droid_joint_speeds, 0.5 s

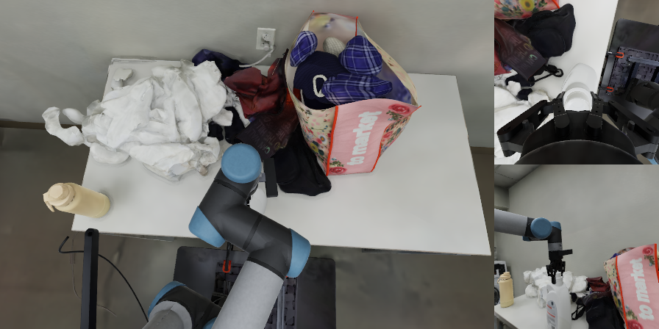R joints -198 -106 118 -102 -90 57, 390 13 263, 1 0 -100, -96 -26 -1, 51. Camera 236 -24 1046, 29 5 -96, 18 -98 0

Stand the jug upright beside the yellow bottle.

[0.00, -0.01, -0.10, 0.12, 0.00, 0.00, 0.88]
